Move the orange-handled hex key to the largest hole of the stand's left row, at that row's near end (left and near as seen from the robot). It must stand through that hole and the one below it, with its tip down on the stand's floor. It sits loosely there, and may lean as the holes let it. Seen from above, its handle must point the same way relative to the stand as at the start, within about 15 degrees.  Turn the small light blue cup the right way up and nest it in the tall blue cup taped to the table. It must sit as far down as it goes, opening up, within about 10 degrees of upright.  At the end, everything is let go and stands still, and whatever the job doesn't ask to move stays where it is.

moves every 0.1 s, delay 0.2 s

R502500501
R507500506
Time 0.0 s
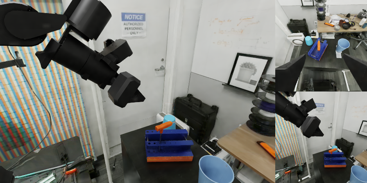C525 R496542330565566537549501413085

R513501512499499501500
R520502519499498502500
R526504524499497503500
R531507530498497503500
R535513536498496503500
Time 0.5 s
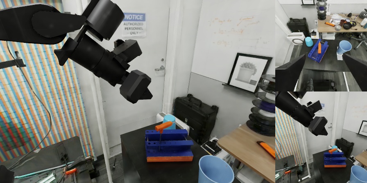C525 R502543336564568537550500414085

R537519541498496503500
R539525544498496503500
R539531546498496504500
R537539548497496504500
R532544548497495504500
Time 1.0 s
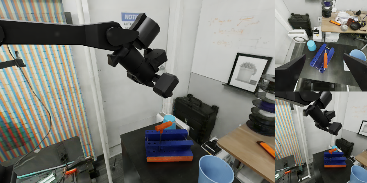C525 R520553356557573539556500417085

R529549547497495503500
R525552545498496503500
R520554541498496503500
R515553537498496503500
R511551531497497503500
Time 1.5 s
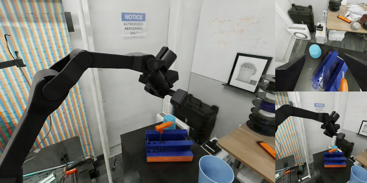C525 R534578378549578538562500422085

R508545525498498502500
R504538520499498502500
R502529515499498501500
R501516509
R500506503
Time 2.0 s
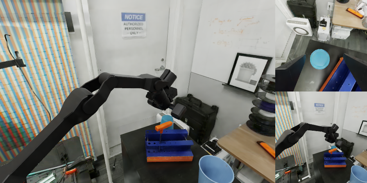C525 R537602391544582538566499425085

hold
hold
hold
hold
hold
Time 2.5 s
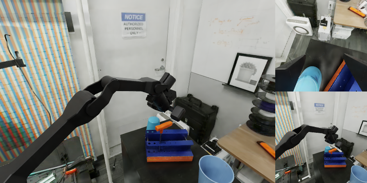C525 R537605393544582538566499425085

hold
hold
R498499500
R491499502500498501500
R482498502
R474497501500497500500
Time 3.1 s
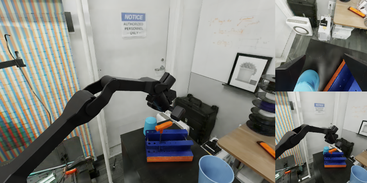C525 R537605392544582538566499425085

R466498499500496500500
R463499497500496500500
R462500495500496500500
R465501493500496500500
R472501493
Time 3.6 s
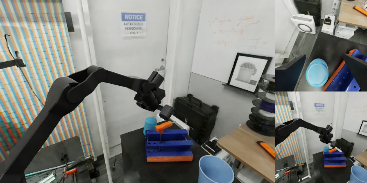C525 R524603392541582540570500429085

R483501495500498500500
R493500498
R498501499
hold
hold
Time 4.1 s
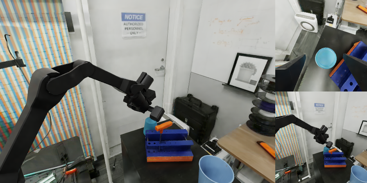C525 R512603390540582542573499432085

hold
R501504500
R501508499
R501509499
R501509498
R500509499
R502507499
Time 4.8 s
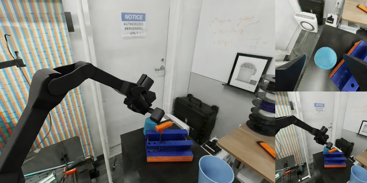C525 R513605389540582542573499432085

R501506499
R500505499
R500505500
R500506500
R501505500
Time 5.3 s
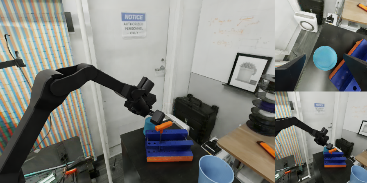C525 R513608389540582542573499432085

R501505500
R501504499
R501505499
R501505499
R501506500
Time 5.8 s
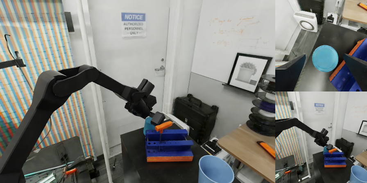C525 R513610389540582542573499432085

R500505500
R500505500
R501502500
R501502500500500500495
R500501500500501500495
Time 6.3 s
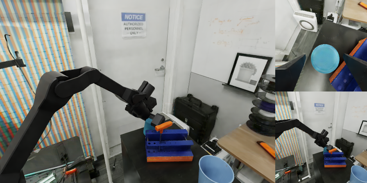C525 R514612389540582542573499432085

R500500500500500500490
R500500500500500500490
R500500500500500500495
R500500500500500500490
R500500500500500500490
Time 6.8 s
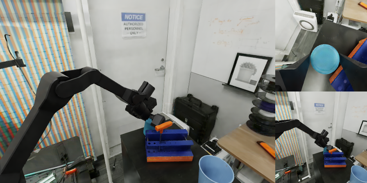C525 R514612389540582542573499432067

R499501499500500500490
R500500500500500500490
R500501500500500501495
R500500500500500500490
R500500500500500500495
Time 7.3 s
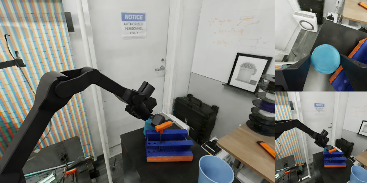C525 R514612389540582542573499432059

R500500500500500500495
R499501501500500500495
R500500500500500500505
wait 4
R500495500
R500491499
R499469498
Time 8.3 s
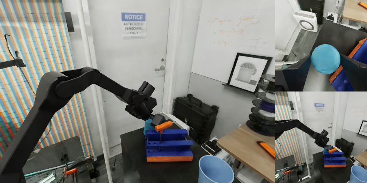C525 R514612389540582542573500432059

R499448498
R499438491500501499500
R499440483
R498449471500503500500
R498452464500504500500
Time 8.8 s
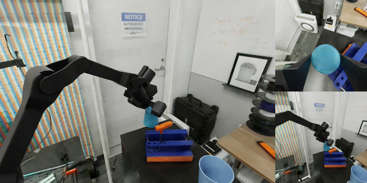C525 R514593387540582542573500431059

R498457457500504500500
R497461454500504500500
R497463453500504500500
R497463453499504500500
R497462454500504500500
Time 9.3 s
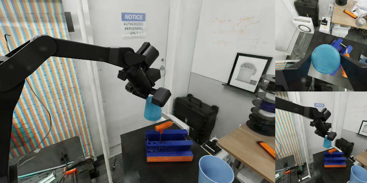C525 R513570368542582539568500427059

R497461454500504500500
R498476473
R499491491
hold
hold
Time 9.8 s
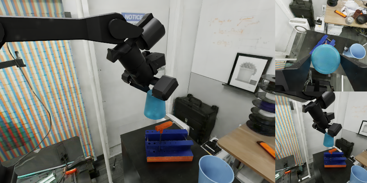C525 R513554349545582536564499423059

hold
hold
R505505494500502499500
R517520478500508500500
R529535458500515500500
R532546442500520500500
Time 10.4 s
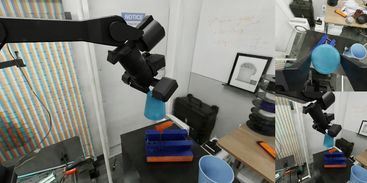C525 R514556348545582535562499422059

R527549436500521500500
R517542442500518500500
R508527461500511499500
R503510484500504499500
R501500497
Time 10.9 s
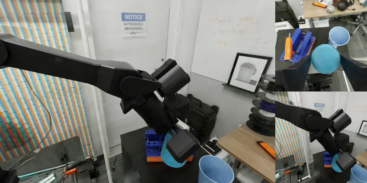C525 R526577320553582520536499407059

hold
hold
R500498500
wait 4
R499506502
R498511502
R497515501
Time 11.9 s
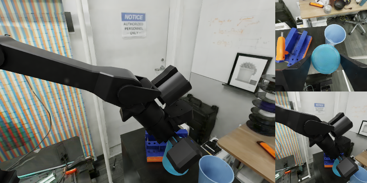C525 R526579318555582519534499406059

R497515501
R498515501
R497515502
R497515502
R498513501
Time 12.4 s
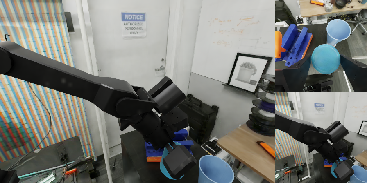C525 R524585319555582519534499406059

R498513501
R498513501
R497516501
R497516502
R497515502
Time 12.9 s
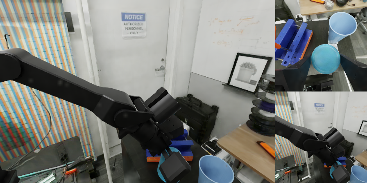C525 R523592320555582519534499406059

R497515502
R497515501
R497513502
R498513501
R498514501
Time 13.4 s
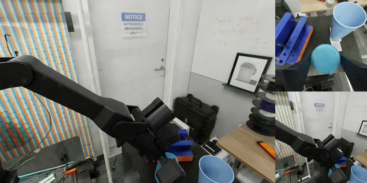C525 R521599321555582519534499406059

R497515501
R497516501
R498515501
R498515501
R498515501
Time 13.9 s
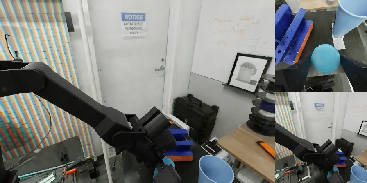C525 R520606321555582519534499406059

R498513501
R499509500
R500506500
R500504500500500501527
R500502500500501501527
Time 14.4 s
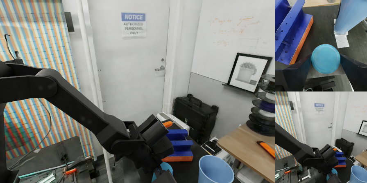C525 R519612322555581519534499406059

R501500500500500500517
hold
hold
hold
hold
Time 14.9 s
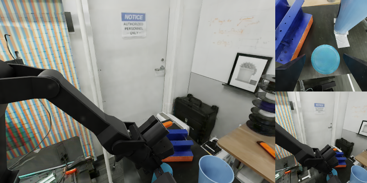C525 R519612322554582519534499406085

hold
R501505500503500493500
R501511500505500487500
R501510500504500488500
R501510501504500488500
R500513501505500486500
R499510501504500488500
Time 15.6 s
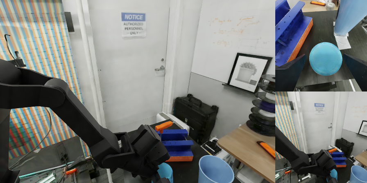C525 R519616322565572523533499406085

R500509500504500488500
R502510500505500485500
R500510500504500488500
R500508501504500487500
R501511501505500485500
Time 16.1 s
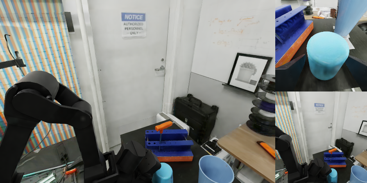C525 R519621322580553528533499406085

R500509500505500488500
R501505500502500494500
R501504500
R500502500500500500495
R500500501501500500495
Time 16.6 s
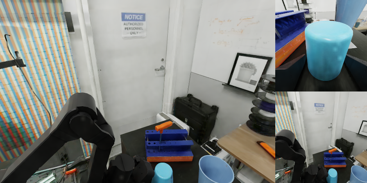C525 R519626322587538530533499406085

R500500500500500500490
R500500500500500500490
R500500501500500500495
R500500500500500500490
R500500500500500500495
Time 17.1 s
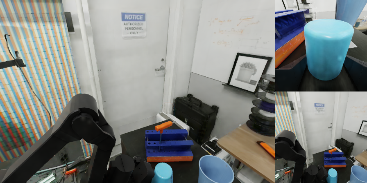C525 R519626322587538530533499406075

R500500500500500500495
R500493500500500500495
R500485500500500500505
R500467500
R500452500
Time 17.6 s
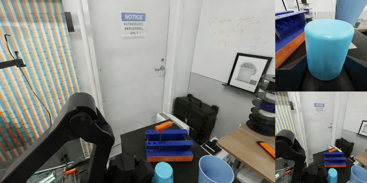C525 R519624322587538530533499406074

R500462499493497497500
R501478499485495494500
R503487499481494493500
R505486499482493494500
R506486497482494494500
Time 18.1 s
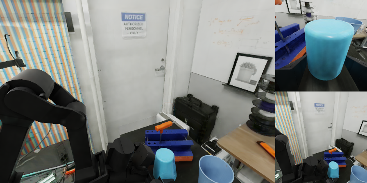C525 R520609322588537530537486408074

R506486497481494493500
R506487498481494493500
R507487498482495494500
R507488497481495494500
R507487497481495494500
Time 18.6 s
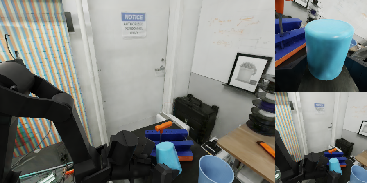C525 R523602321588537529544454423074

R508487496481495494500
R508487497482495494500
R508488497481495494500
R507488497481495493500
R508487497481495493500
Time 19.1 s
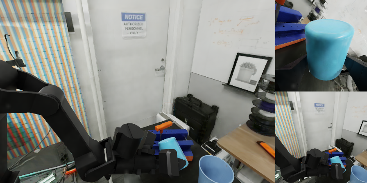C525 R527596319589537526545428446074

R508487496481495494500
R508487496481495494500
R508487496481495494500
R508488497481495494500
R509487497481495494500
